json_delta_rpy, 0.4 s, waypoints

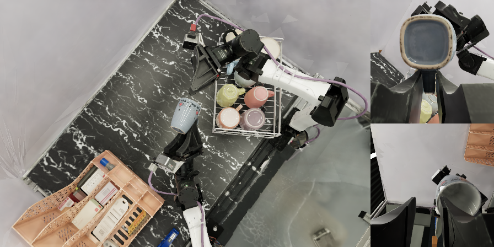R 382 -92 407, 33 93 13, 6 12 -99, 32. L 326 -14 343, 60 -69 41, -75 -30 59, 13. Camera 278 68 1057, 9 -10 -99, -78 -62 0

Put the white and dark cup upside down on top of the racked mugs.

{"right": {"position": {"x": 18.7, "y": -45.6, "z": 5.2}, "rotation": {"roll": -3.2, "pitch": 3.5, "yaw": 5.1}, "grip": 0.44}, "left": {"position": {"x": -11.8, "y": -13.1, "z": -0.6}, "rotation": {"roll": 6.4, "pitch": -0.9, "yaw": -4.4}, "grip": 0.00}}
